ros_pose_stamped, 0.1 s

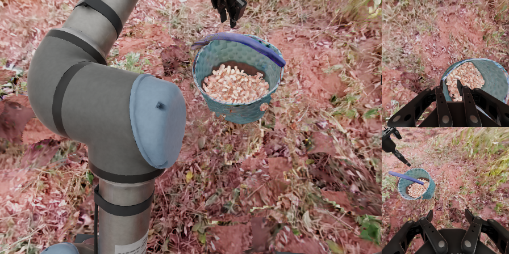R 373 -360 485, 51 2 -86, 2 -100 -1, 88. L 727 -51 342, 7 -18 -98, -72 -69 8, 41. Camera 75 6 813, 47 6 -88, 8 -100 -3
right_pose: {position: {x: 0.3730, y: -0.3600, z: 0.4853}, orientation: {x: -0.965, y: -0.006, z: -0.262, w: 0.009}}
right_gripper: {position: 0.0876}
left_pose: {position: {x: 0.7267, y: -0.0512, z: 0.3422}, orientation: {x: 0.917, y: -0.387, z: 0.068, w: 0.070}}
left_gripper: {position: 0.0407}

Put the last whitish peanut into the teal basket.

left_pose: {position: {x: 0.8270, y: 0.0309, z: 0.2886}, orientation: {x: 0.935, y: -0.325, z: 0.122, w: 0.078}}
left_gripper: {position: 0.0409}
